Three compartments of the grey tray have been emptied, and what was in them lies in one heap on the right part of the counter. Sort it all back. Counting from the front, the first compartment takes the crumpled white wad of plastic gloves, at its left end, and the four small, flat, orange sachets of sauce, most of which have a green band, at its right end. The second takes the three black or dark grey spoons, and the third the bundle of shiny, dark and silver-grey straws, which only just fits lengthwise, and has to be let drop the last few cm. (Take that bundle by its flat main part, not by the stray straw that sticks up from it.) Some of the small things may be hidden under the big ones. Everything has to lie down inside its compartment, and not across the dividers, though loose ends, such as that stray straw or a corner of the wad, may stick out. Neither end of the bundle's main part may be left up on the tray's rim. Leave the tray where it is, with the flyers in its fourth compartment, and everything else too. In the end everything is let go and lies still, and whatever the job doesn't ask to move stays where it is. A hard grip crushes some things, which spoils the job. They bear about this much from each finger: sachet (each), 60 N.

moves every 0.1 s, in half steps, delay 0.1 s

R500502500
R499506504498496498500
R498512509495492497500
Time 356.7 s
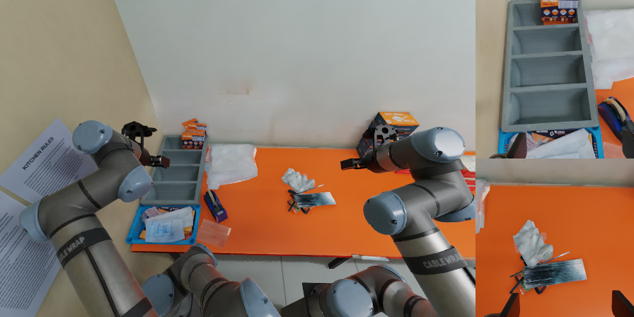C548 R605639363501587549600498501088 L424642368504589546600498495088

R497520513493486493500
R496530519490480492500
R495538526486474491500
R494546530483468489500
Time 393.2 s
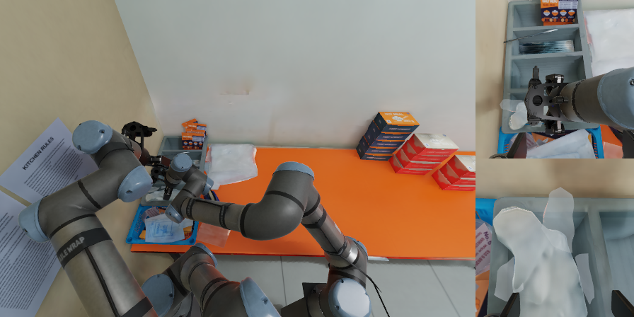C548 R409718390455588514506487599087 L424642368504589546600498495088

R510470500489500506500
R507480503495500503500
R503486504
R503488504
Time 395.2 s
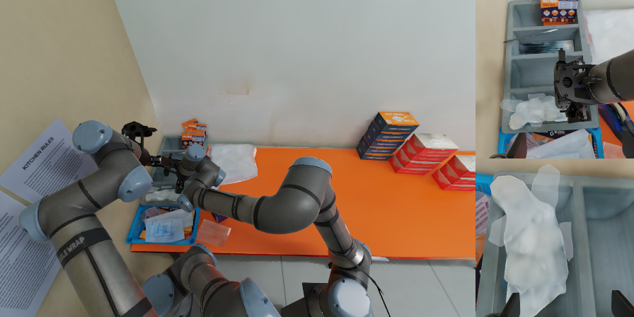C548 R425713395457589511499488599087 L424642368504589546600498495088

R771512549518462468500
R715510534513470475500
R733512524513468473500
R751516510510464471500
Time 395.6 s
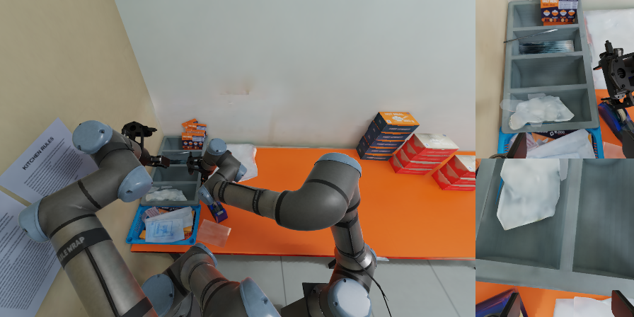C548 R457714402467594512482481597087 L424642368504589546600498495088

R703514504507472476500
R731518492507466474500
R753524477505462473500
R704520479503468477500
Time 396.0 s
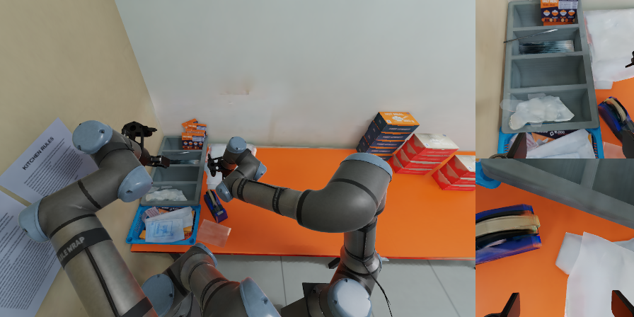C548 R481715403474596512469480593087 L424642368504589546600498495088

R729524464501464475500
R745528448501462473500
R697524454500468480500
R714530438498466478500
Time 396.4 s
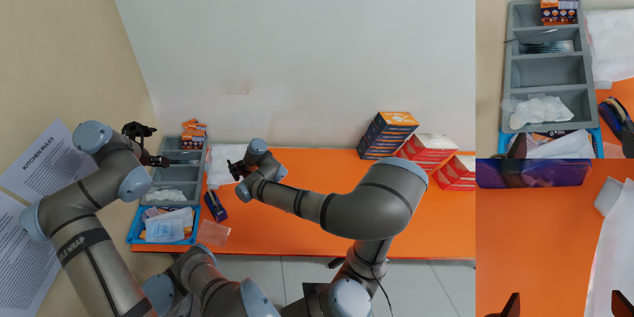C548 R508718399483598510453483587087 L424642368504589546600498495088

R719532423496462478500
R732538408493460477500
R732540396491458477500
R719540390489460478500
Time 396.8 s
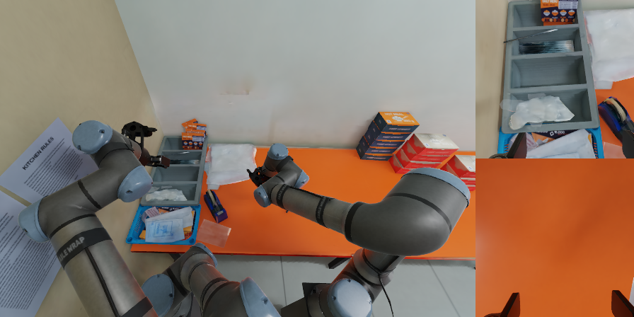C548 R538722389491599506437490577087 L424642368504589546600498495088

R694538391490462482500
R666534401489468484500
R632530416491474487500
R595522436492482491500
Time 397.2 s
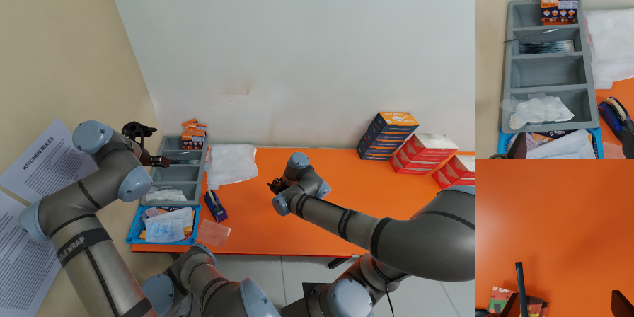C548 R559725378498600502427497568087 L424642368504589546600498495088

R561516457495488495500
R536510474497494496500
R518506486
R509504492
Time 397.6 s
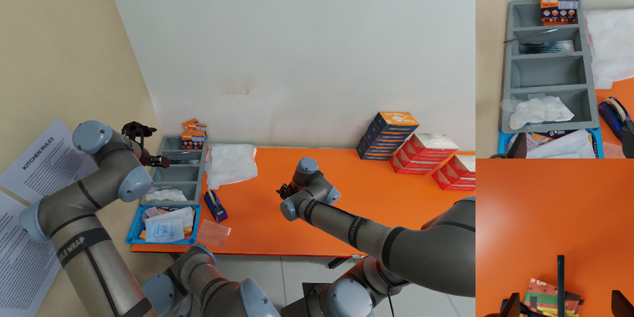C548 R568727372500600500423500564087 L424642368504589546600498495088

R505504495
R503504495
R502504498
R502502498
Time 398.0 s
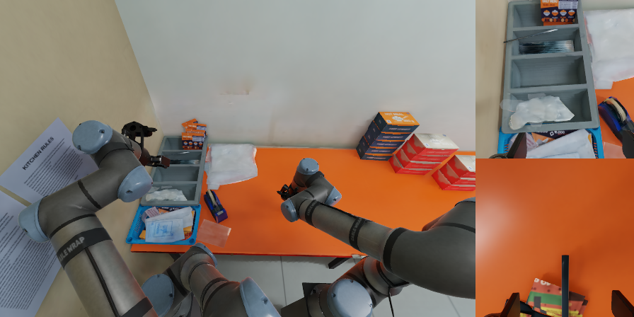C548 R568728372501600500423501564087 L424642368504589546600498495088

hold
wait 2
R494510499500500500460
R489522498500500500460
R485532495500502500460
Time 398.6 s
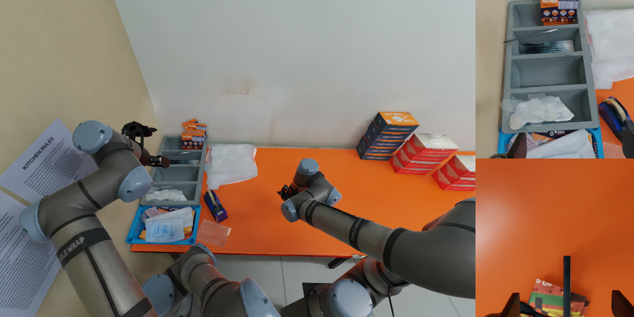C548 R568728372501600500423501564087 L424642368504589546600498495088

R485532495
R489536496500502500460
R491540498500502500460
R493542497500500500473
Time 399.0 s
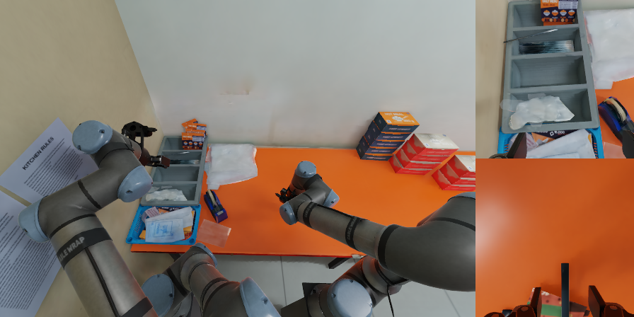C548 R567732371501600500423501564048 L424642368504589546600498495088

R496540499500500500475
R496534499500500500479
R498528498500500500491
R498522500
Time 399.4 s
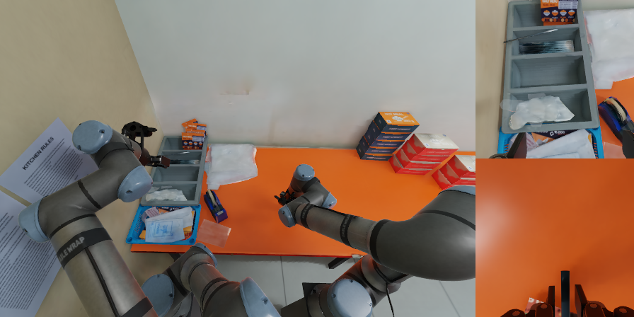C548 R566737371501600500423501564022 L424642368504589546600498495088

R498518500
R498512500
R498508500
R498504500
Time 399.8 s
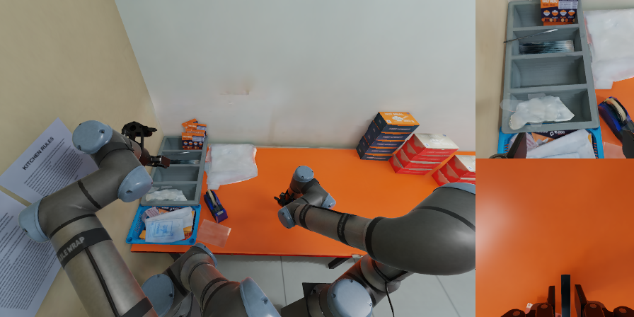C548 R566739371501600500423501564022 L424642368504589546600498495088

hold
R498500500500500500478
R498500500500500500478
R500500500500500500478
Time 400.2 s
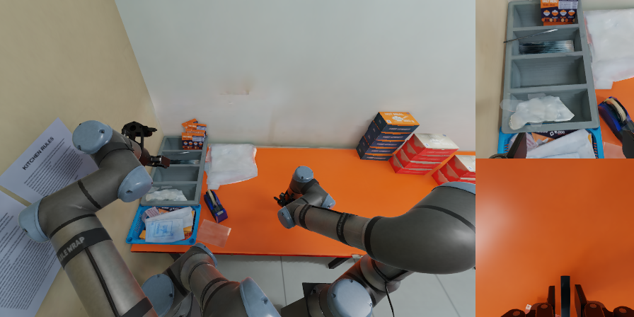C548 R566739371501600500423501564022 L424642368504589546600498495088

hold
R500500500500500500486
R500500500500500500492
R500500500500500500492
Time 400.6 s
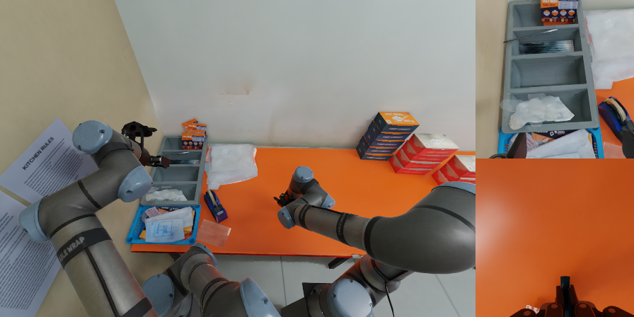C548 R566739371501600500423501564008 L424642368504589546600498495088

R500500500500500500492
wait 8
R500486500
R500474500
R500464500
R498454502
R498450502
R498448502
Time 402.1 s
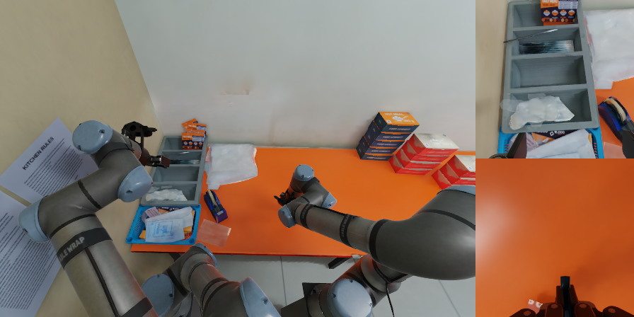C548 R566735371501600499423501564008 L424642368504589546600498495088

R500460502
R500472500
R500482500
R500490500
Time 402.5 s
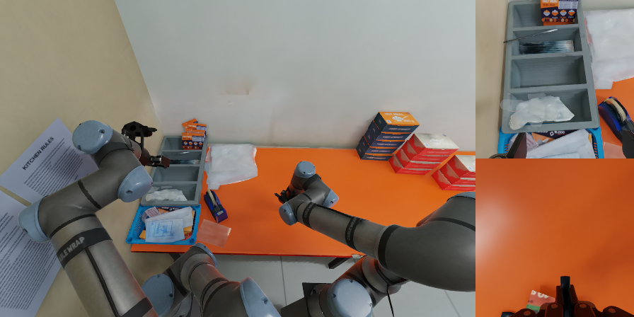C548 R566731371501600499423501564008 L424642368504589546600498495088

R500494502
R498496502
hold
hold
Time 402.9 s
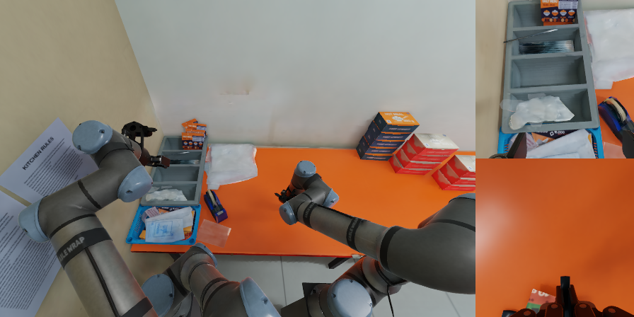C548 R566730371501600499423501564008 L424642368504589546600498495088

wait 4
R496498503
R482494514498502502492
R462486532499506504492
R435478554499512506492
R407468576499516506492
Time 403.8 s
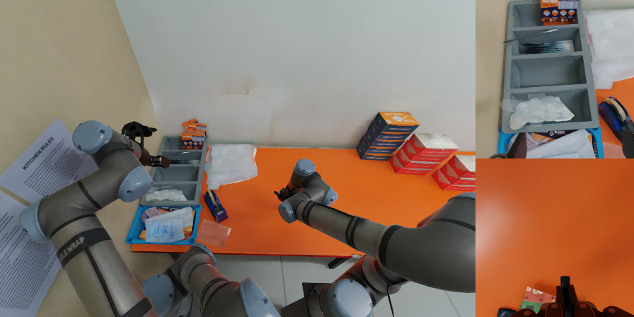C548 R564729373500600500424500565008 L424642368504589546600498495088

R379460596498522509492
R349452612498526511492
R324448626497530513492
R299444635495534513492
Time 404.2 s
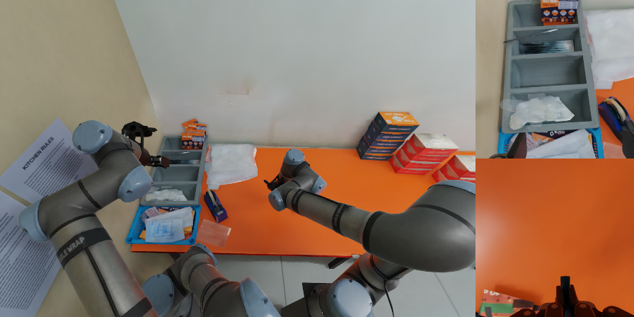C548 R548723386496600500431497572008 L424642368504589546600498495088

R275444640493536516492
R323458605494528511492
R309458604494530511492
R294460601492532512492
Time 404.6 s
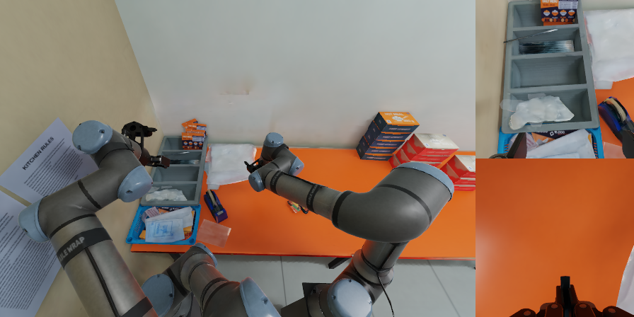C548 R527717400491600499441496580008 L424642368504589546600498495088

R264458605491536514492
R308468580492530512492
R293470577490532512492
R281472569488534513492
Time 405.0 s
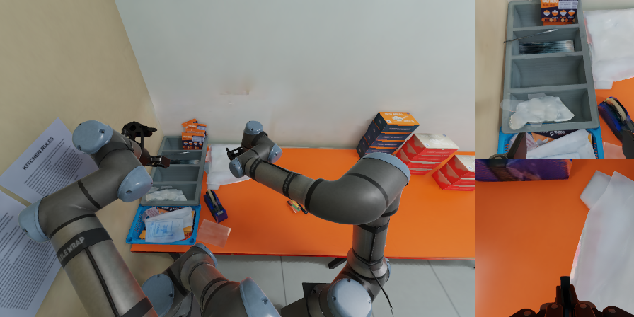C548 R499712413484599497454495588008 L424642368504589546600498495088

R258472566484538513492
R240474557482540514492
R298484539486530511492
R300488529484530511492
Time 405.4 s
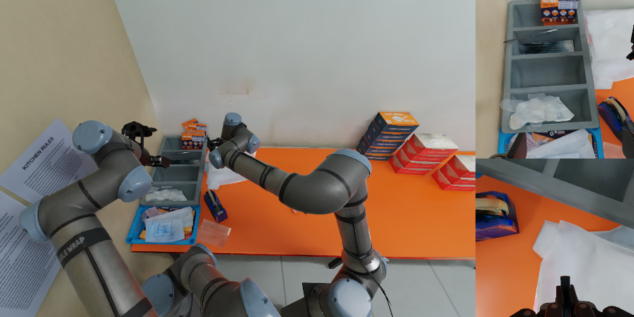C548 R474708420479598495466498594008 L424642368504589546600498495088

R301492516484530509492
R293496507482532510492
R291498496480534510492
R299502486479534508492
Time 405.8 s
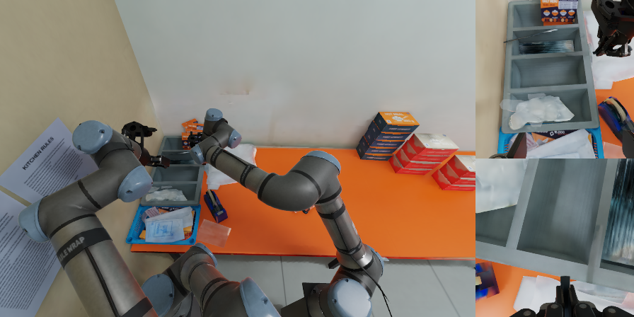C548 R447706423473596491480503598008 L424642368504589546600498495088

R314506479479532508492
R335508472481528506492
R357510470483524506492
R383512469485520505492
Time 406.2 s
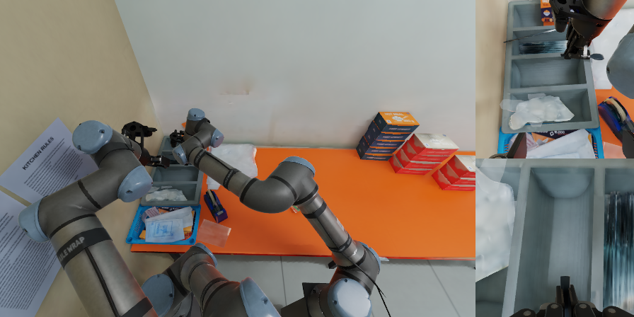C548 R427706422469594488492510599008 L424642368504589546600498495088

R409512472488516502492
R436510476490512502492
R458508484494508501492
R476508491
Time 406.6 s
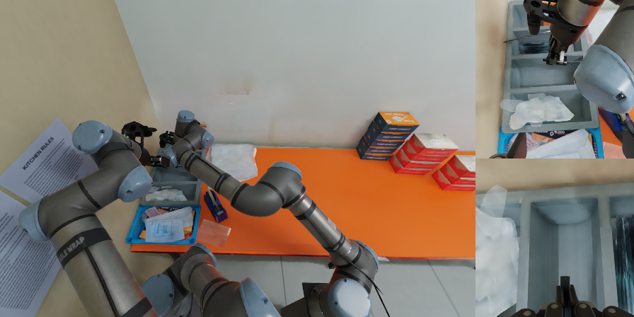C548 R415707418466593485499515599008 L424642368504589546600498495088

R489506494
R493506495
R497506496
R498506498
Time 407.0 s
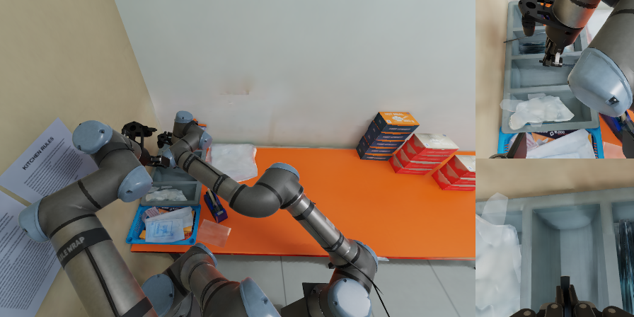C548 R413707418466593485500516599008 L424642368504589546600498495088

R498506498
R500506500
hold
hold
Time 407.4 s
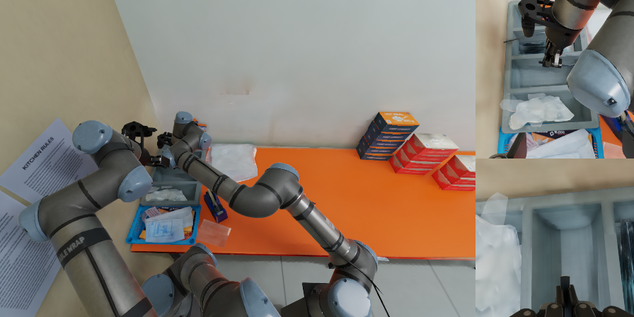C548 R413708418466593485500516599008 L424642368504589546600498495088

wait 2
R496512501502500498492
R492522500504498497492
R488532500505498495492
R484538501507498494492
R482540502509500494492
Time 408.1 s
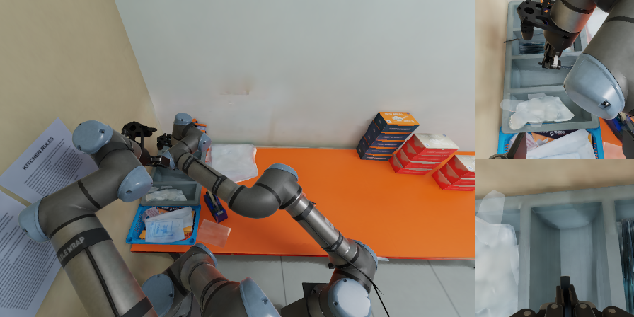C548 R412711417467593486500515599008 L424642368504589546600498495088

R484538501507500494492
R484538501509500494492
R486540501509500494492
R486542501509500494492
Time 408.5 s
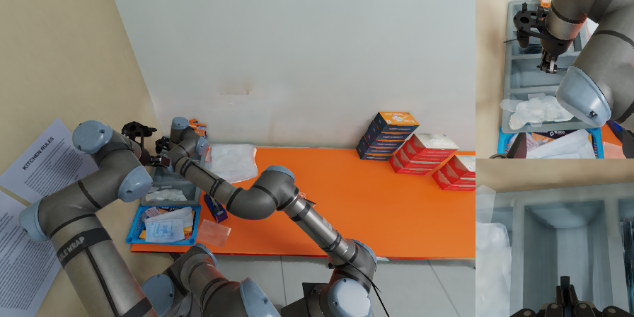C548 R410716418469595489500512599008 L424642368504589546600498495088

R487546498509500494492
R487548498509500494492
R487542498507500496492
R489542498507500496492
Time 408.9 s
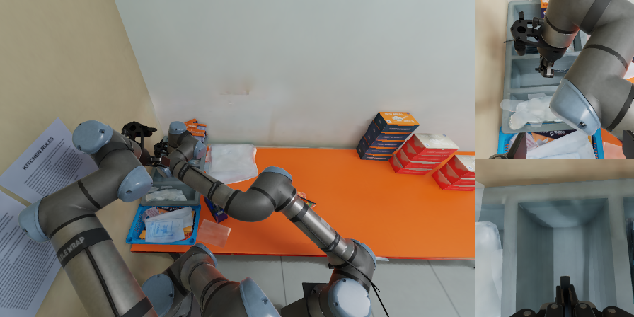C548 R409721418472596492500508600008 L424642368504589546600498495088

R490544500509500496492
R490546500509500494492
R490548500509500494492
R491548498509500494492
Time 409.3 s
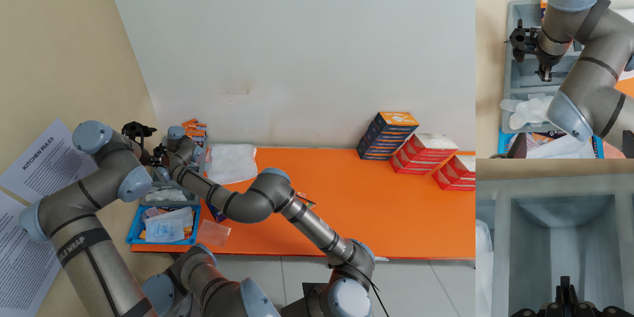C548 R408725418473596495500505600008 L424642368504589546600498495088

R491544498509500494492
R494536499507500496492
R496528499
R498520500
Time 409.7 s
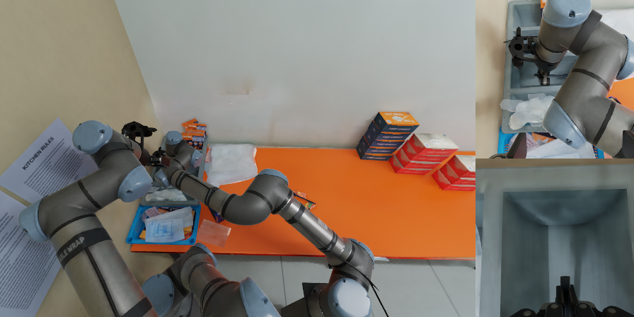C548 R407731417475597499500501600008 L424642368504589546600498495088

R500516500
R500510500500500500514
R500506500500500500507
R500504500500500500507
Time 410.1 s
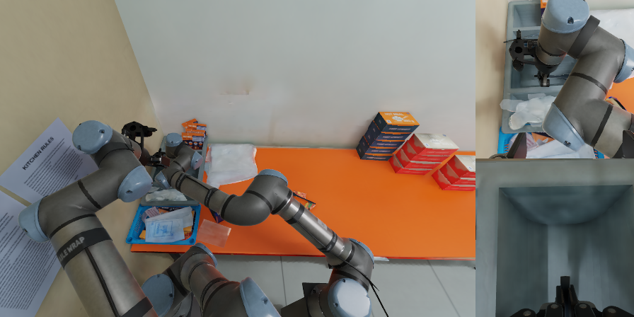C548 R407733417475597500500500600008 L424642368504589546600498495088

R500502500500500500507
R506490499
R512480500
R518468500
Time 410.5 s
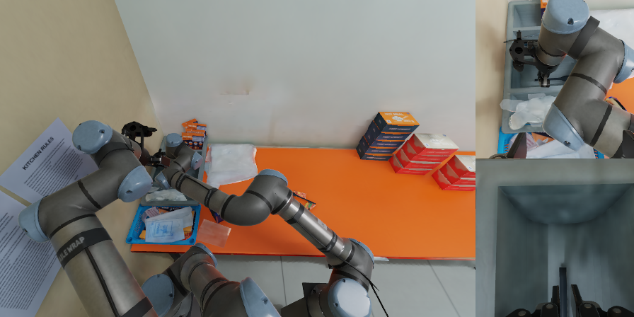C548 R407733417475597499500501600015 L424642368504589546600498495088

R523454501
R525450503
R527450503
R525452501
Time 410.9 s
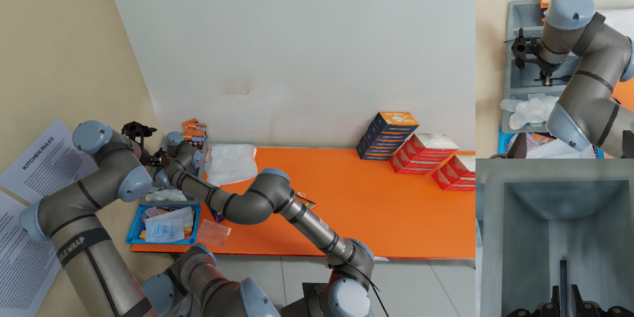C548 R409729417475597499500501600015 L424642368504589546600498495088

R525452501496500503539
R525450503495500505539
R527450503493500507539
R527448503491500508539
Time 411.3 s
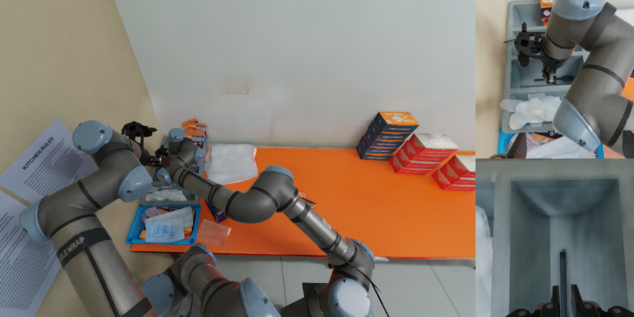C548 R412725417475597498500502600019 L424642368504589546600498495088

R523454503491500508530
R517464503493500507516
R513474502495500505500
R507482503
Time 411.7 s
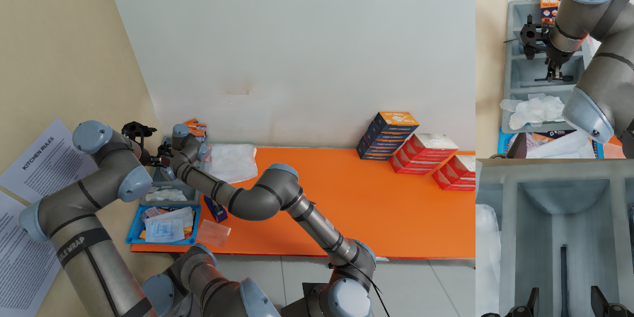C548 R414721417472596495500505600054 L424642368504589546600498495088

R504486501
R502488502
R502488502
R502490502
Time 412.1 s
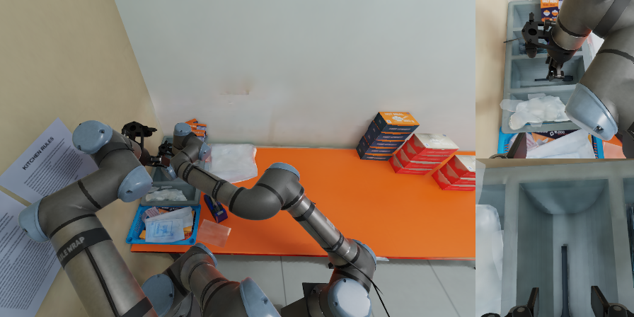C548 R415720417471595494500506600054 L424642368504589546600498495088

R502494502
hold
hold
hold
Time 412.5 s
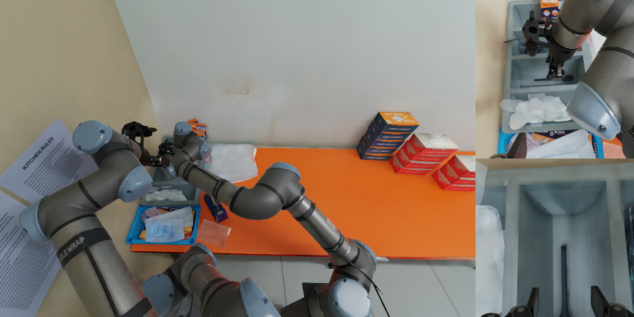C548 R415719417471595494500506600054 L424642368504589546600498495088

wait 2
R505502503
R522500508500506498500
R549496519499510496500
R584492530499518494500
R622490538498526492500
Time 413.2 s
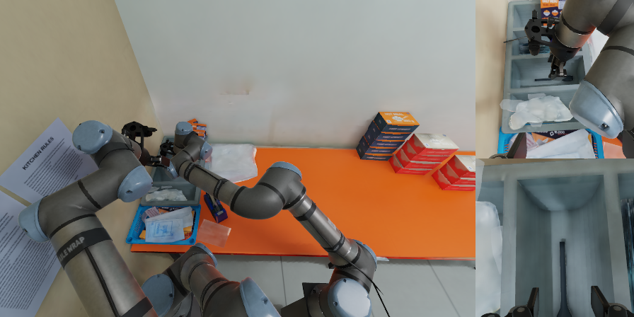C548 R419719419472596494502507600054 L424642368504589546600498495088

R660490545498532490500
R699490543498540488500
R734490538495544487500
R765494528495550487500
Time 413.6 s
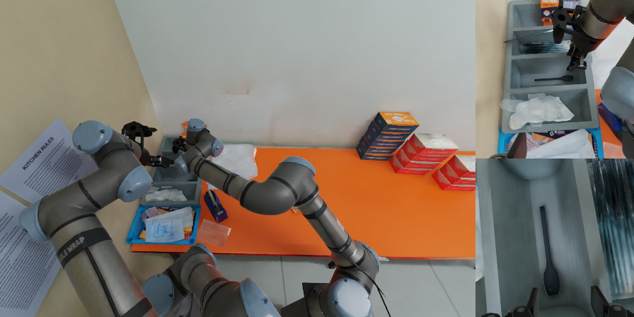C548 R436718423475597497514507599054 L424642368504589546600498495088

R711496516496540489500
R731500504496542489500
R750504486496546489500
R703504485498536490500
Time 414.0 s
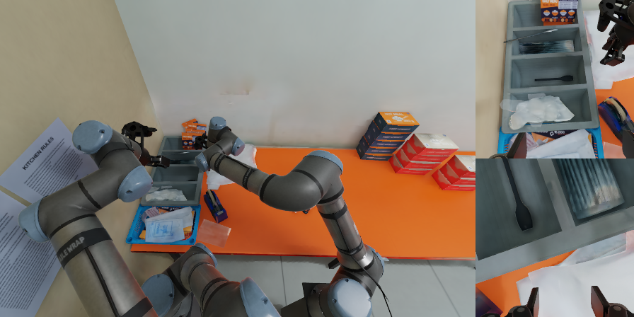C548 R468717426480598499535508593054 L424642368504589546600498495088

R732508467498542488500
R757516448495546487500
R707514454496538491500
R734520434496542489500
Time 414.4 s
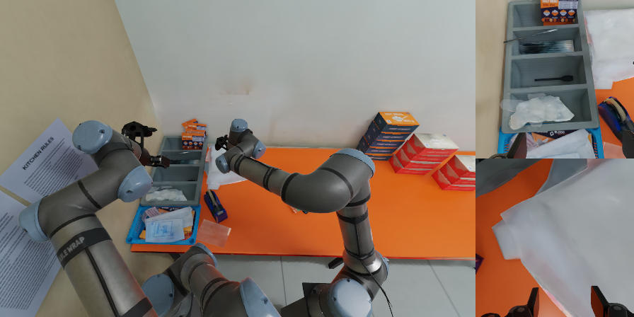C548 R496718422485599501551507586054 L424642368504589546600498495088

R750526412496546489500
R701522424496536491500
R719528404496540489500
R726534385496542489500
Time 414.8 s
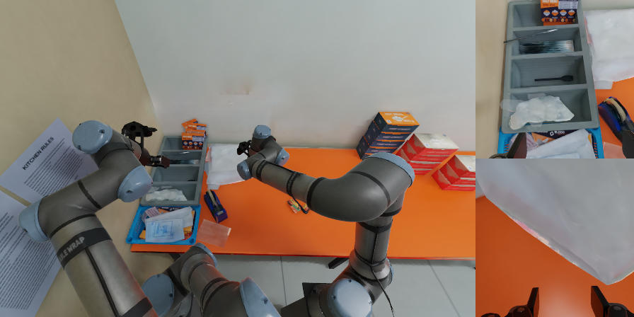C548 R520720414489599501564506577054 L424642368504589546600498495088

R679528404498534490500
R688534388498536490500
R686538379498536490500
R689542366496538491500
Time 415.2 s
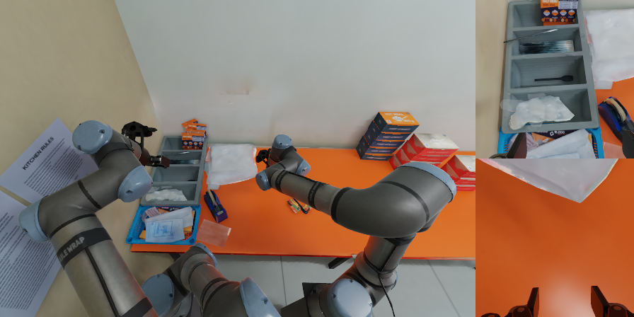C548 R544724401493600501575504566054 L424642368504589546600498495088

R682544363496538491500
R660542372496534491500
R629536390498528492500
R593526418499520494500
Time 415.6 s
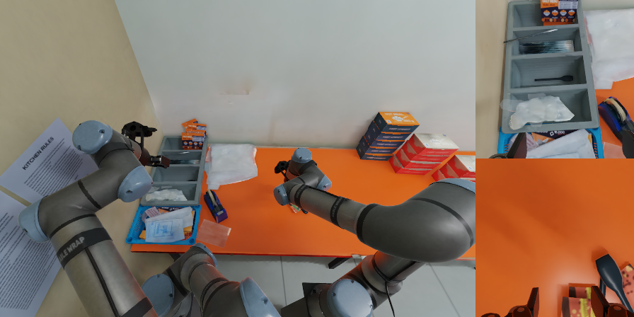C548 R568730384498600500585502553054 L424642368504589546600498495088

R558518445499514496500
R534510469500508498500
R517506484
R509502494
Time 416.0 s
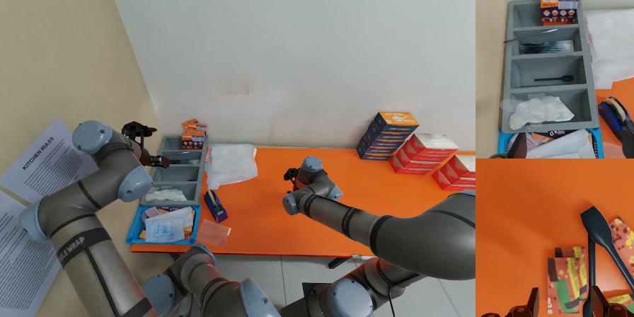C548 R575732378500600500588501548054 L424642368504589546600498495088

hold
hold
hold
hold
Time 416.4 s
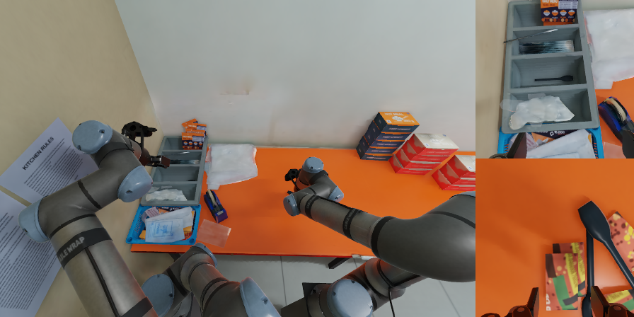C548 R576732377500600500588500547054 L424642368504589546600498495088

hold
R498512498
R499524496
R499526496
R499534494
R499536496
R497534496
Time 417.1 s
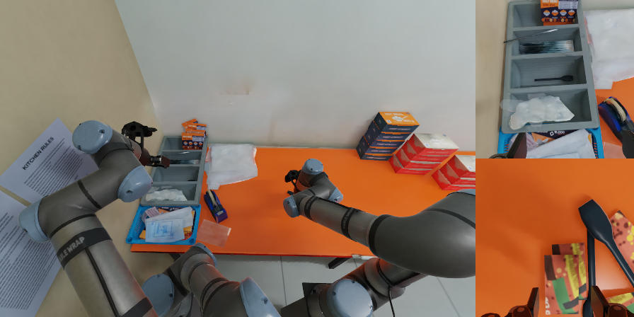C548 R576735377499600500588500547054 L424642368504589546600498495088

R497530496
R498526498
R498522498
R500518498
